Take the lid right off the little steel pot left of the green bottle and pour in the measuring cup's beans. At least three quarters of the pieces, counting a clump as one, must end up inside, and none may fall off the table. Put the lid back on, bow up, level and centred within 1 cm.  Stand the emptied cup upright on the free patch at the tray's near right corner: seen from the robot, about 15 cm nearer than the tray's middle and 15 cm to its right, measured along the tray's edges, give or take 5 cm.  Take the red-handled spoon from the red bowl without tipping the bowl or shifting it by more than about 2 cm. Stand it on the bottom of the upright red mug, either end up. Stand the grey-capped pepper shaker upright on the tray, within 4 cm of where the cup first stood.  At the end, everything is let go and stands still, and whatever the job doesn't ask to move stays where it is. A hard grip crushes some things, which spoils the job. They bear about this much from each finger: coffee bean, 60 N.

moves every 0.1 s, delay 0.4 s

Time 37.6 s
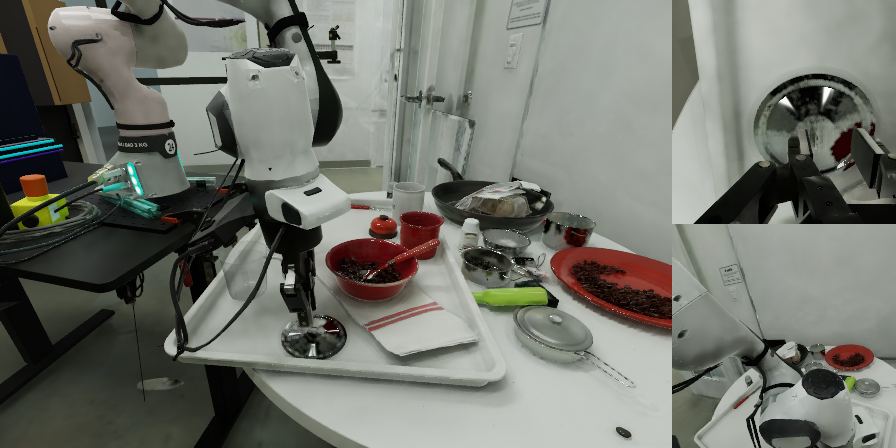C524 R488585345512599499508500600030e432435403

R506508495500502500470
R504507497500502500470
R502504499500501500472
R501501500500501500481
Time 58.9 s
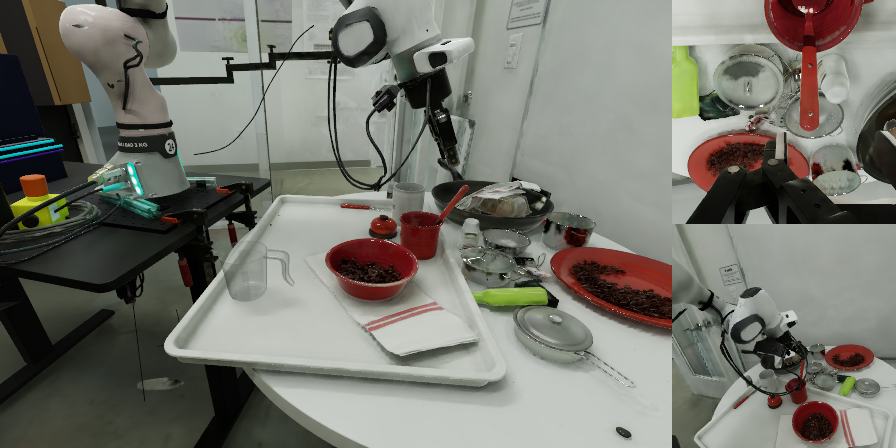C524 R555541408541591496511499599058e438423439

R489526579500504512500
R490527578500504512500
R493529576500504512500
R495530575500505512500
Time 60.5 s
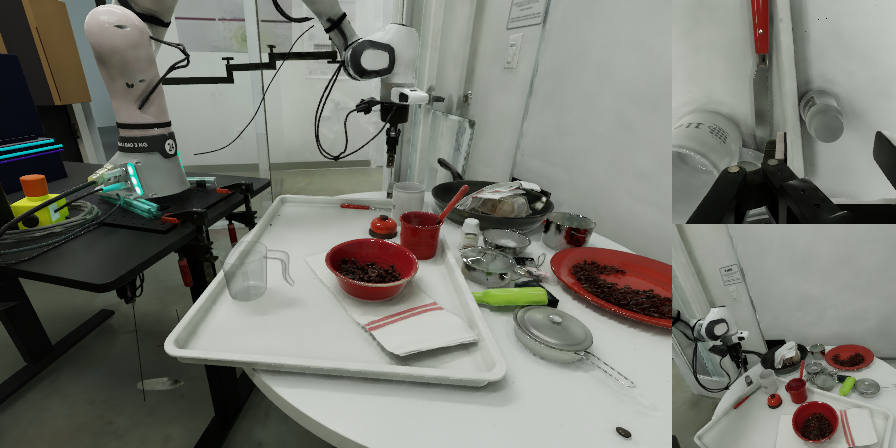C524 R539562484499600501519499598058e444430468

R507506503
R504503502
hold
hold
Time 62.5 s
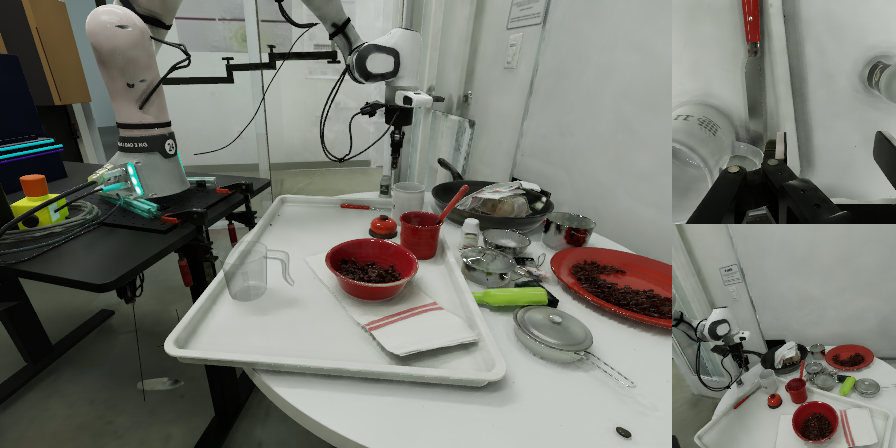C524 R542564485499600500521500598058e446433469

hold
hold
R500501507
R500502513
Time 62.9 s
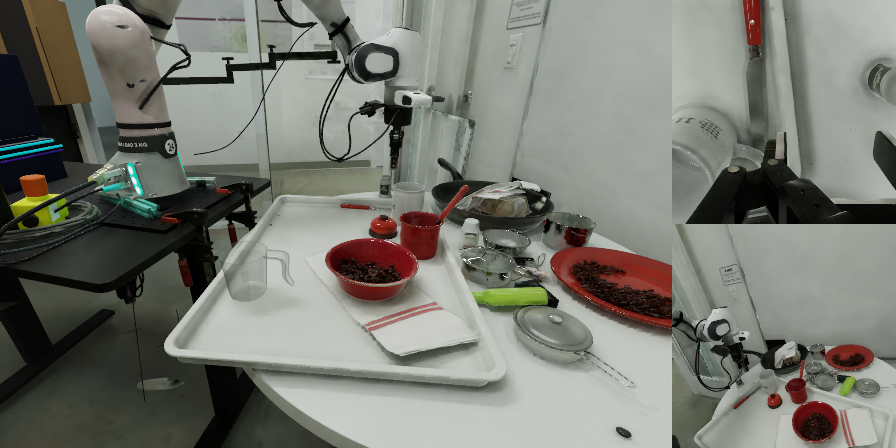C524 R542564485499600500521500598058e446433469

R498506528
R497509541
R497514549
R499519552
R503529539
R509538525499503498500
R513541511499503498500
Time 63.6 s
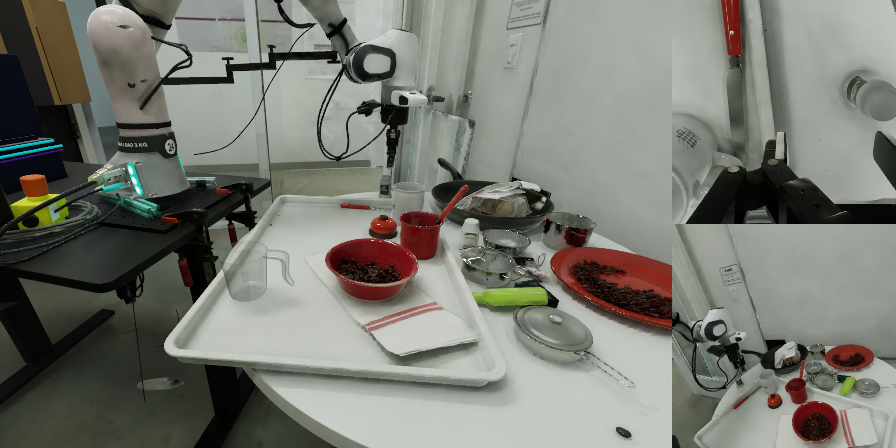C524 R540565493499600501519499598058e445433472

R515541503499503498500
R515538501499503498500
R515535502500503498500
R514530503500502498500
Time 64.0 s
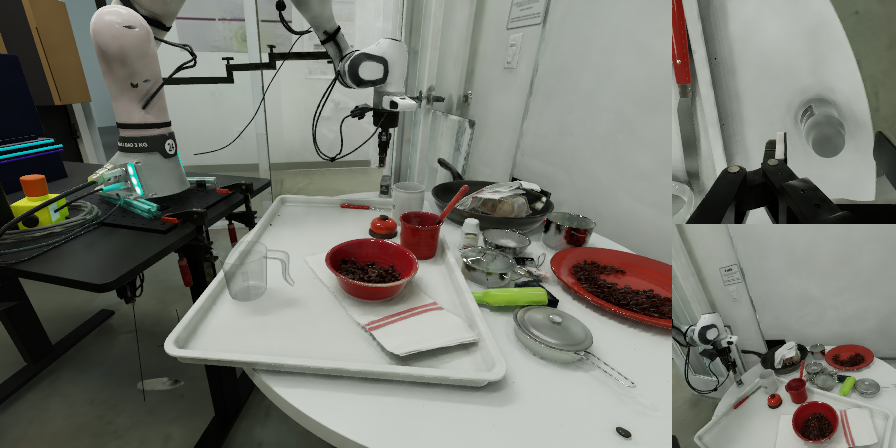C524 R536570505498600501518500598058e445436477

R514527503
R514520504
R513515503
R513511503
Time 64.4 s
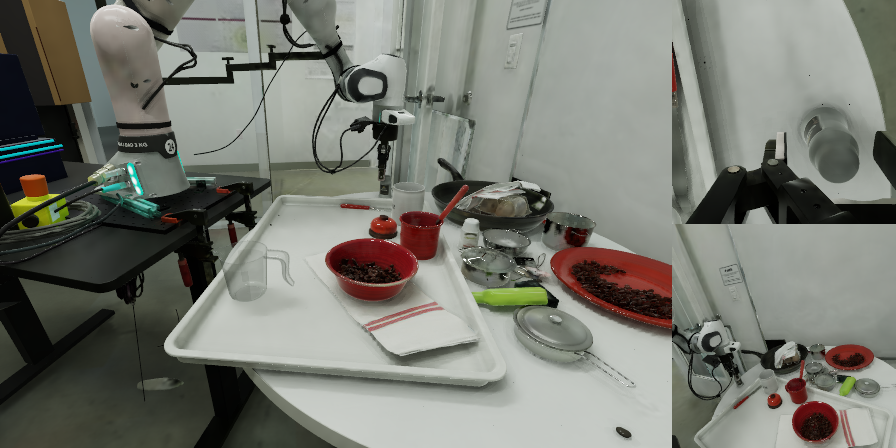C524 R536579504498600500519501598058e448441478

R512509503
R512509503501502499460
R512509503501502499460
R510509502501502499460
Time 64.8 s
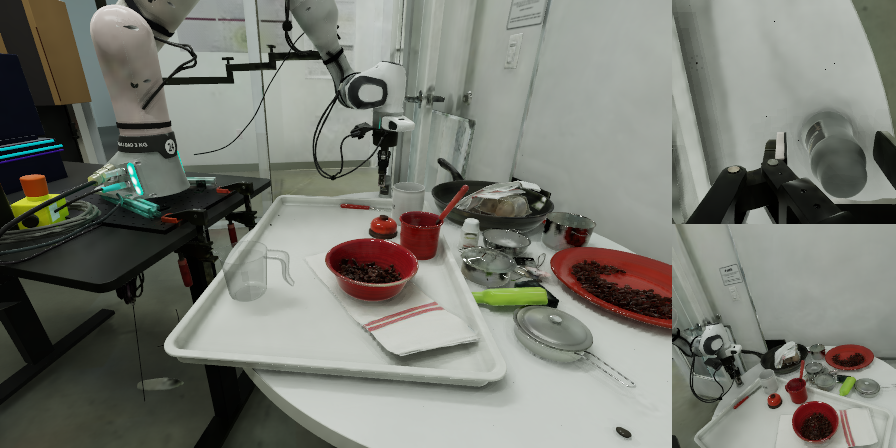C524 R537582504498600499518501598058e450444479

R507507501500502499460
R504504500500501499462
R501505500500501500465
R499505500500500500465
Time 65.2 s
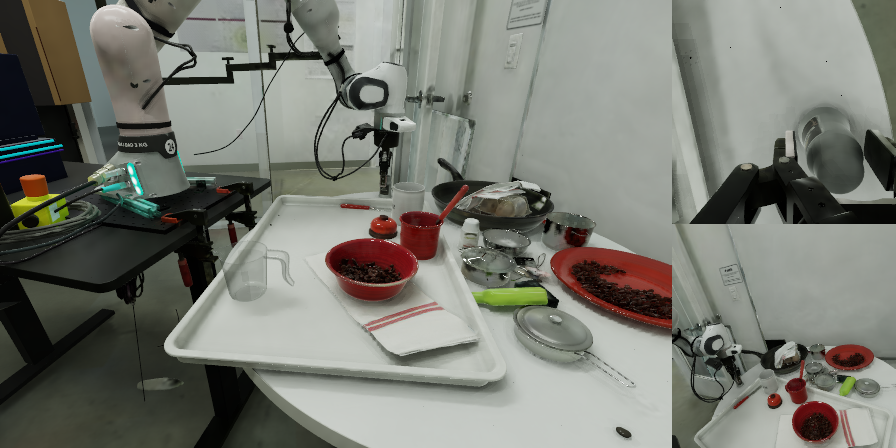C524 R538583505499600500519500598043e451445479

R499505499500500500466
R498505499
R498505499
R498505499
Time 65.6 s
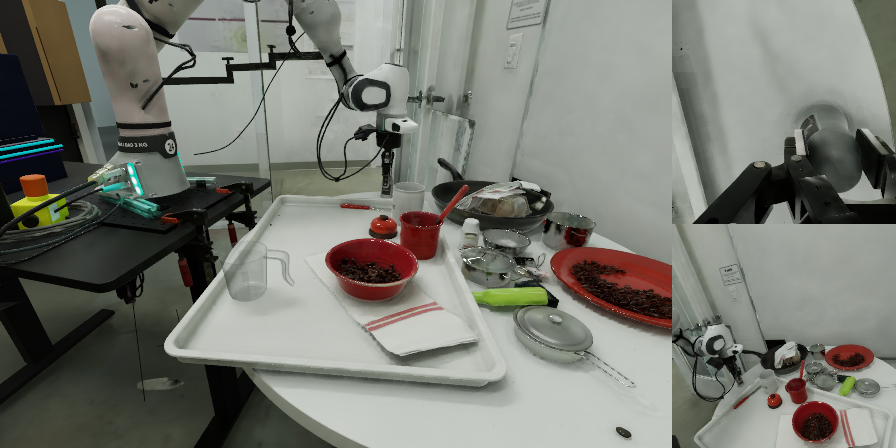C524 R540583505500600500521500598035e451446479

R498505499
R498505499
R498505499
R498497499
R497490499
R490477490
R483464482
R467453463
R450445447
R435444433
R425445426
R418455423
R414464423500497501490
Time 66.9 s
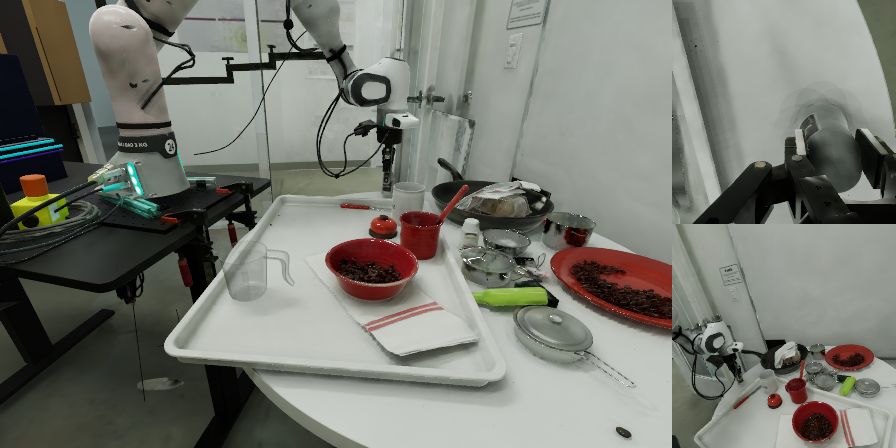C524 R539578502500600501522499597034e449441476

R412481424500497500490
R413494425500497500490
R417507429500497500490
R421516433500497500490
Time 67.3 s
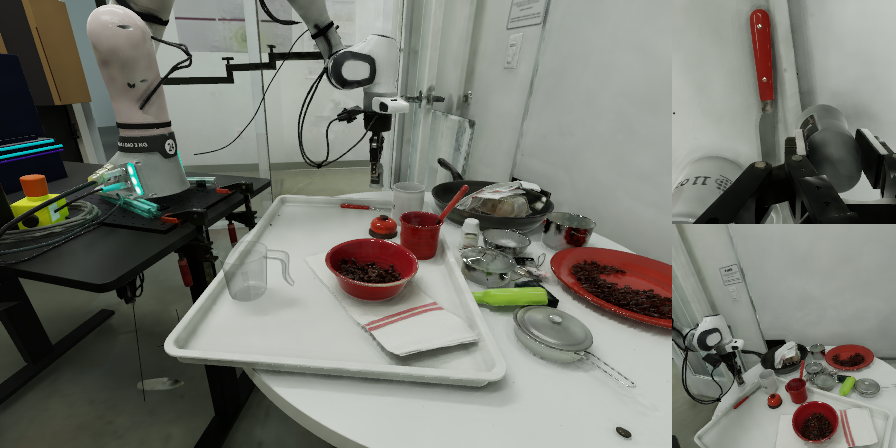C524 R526567482500600501523499597034e439426468

R431517443501497499490
R440516452501497499490
R454513468501497499490
R466511481501497499490
